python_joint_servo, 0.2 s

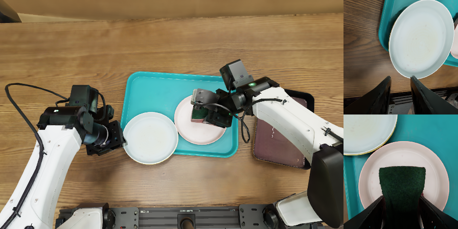R joints 20 99 63 -41 -22 -53, 307 -71 82, 7 42 -90, 97 -23 -3, 45. L joints 0 77 52 -65 16 -17, 211 199 121, 1 -29 -96, 26 -92 28, 26. Camera 67 37 788, 33 1 -95, -2 -100 -2
right.servo_j([0.351, 1.726, 1.093, -0.721, -0.385, -0.925])
right.gripper.move(0.045)
left.servo_j([-0.003, 1.338, 0.914, -1.135, 0.286, -0.297])
left.gripper.move(0.026)

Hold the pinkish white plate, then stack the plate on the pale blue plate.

right.gripper.move(0.040)
left.servo_j([-0.189, 1.327, 0.937, -1.122, 0.183, -0.101])
